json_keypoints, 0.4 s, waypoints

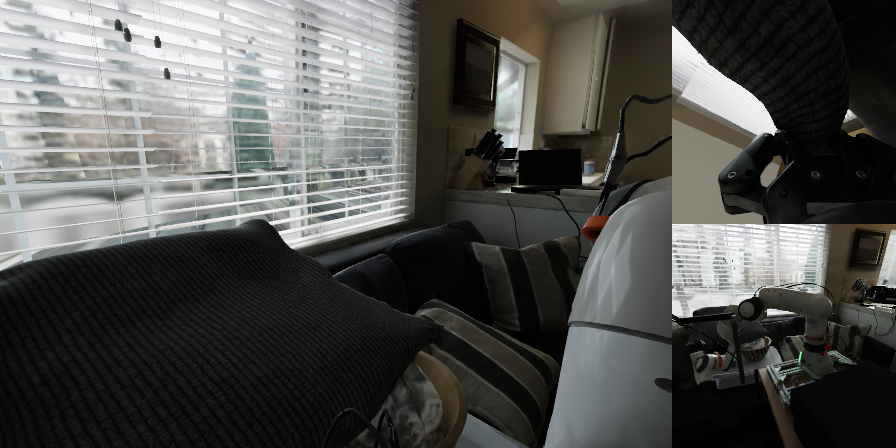R 446 669 61, 90 22 37, 12 70 -71, 42. Camera 217 695 376, 66 -72 -20, -74 -67 -2
{"arm": {"points": [338.0, 642.9, 16.6, 442.5, 647.8, 83.0, 450.0, 691.1, 39.3]}}

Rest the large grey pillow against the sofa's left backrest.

{"arm": {"points": [339.5, 640.5, 16.9, 441.0, 629.6, 99.6, 454.7, 703.2, 23.6]}}
